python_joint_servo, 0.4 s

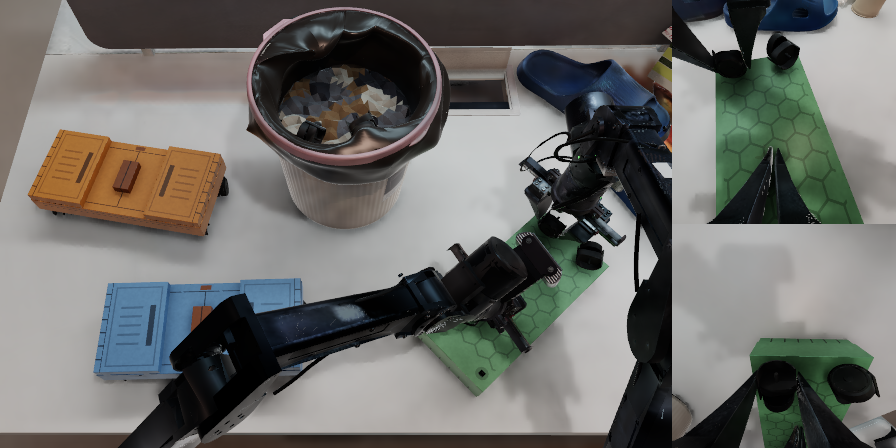R joints -2 118 97 -66 -2 48, 409 -313 62, 1 2 -100, -77 -64 -2, 35. L joints -62 135 106 -15 -2 2, 299 -240 55, 34 -61 -72, -88 -48 -1, 0. Camera 3 -4 855, 45 2 -89, 2 -100 -2
right.servo_j([-0.038, 2.067, 1.696, -1.156, -0.034, 0.839])
right.gripper.move(0.035)
left.servo_j([-1.083, 2.357, 1.843, -0.270, -0.031, 0.028])
left.gripper.move(0.000)

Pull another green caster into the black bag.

right.servo_j([-0.037, 2.057, 1.750, -1.222, -0.015, 0.839])
right.gripper.move(0.000)
left.servo_j([-1.082, 2.376, 1.827, -0.323, -0.031, 0.029])
